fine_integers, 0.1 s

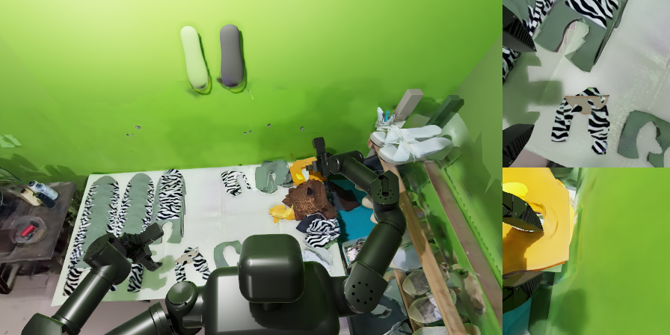R 641 -311 57, 50 0 -87, 14 -99 9, 59. L 231 418 112, 12 -23 -97, -88 -47 0, 94. Camera -90 49 1233, 54 -3 -84, -6 -100 -1
64141,-31060,5718,29796,2430,8009,5916,23065,41845,11154,25579,-15357,3388,9440

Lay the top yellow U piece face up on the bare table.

64071,-31118,5904,29797,2425,8008,4542,23068,41837,11154,25596,-15345,3380,9440
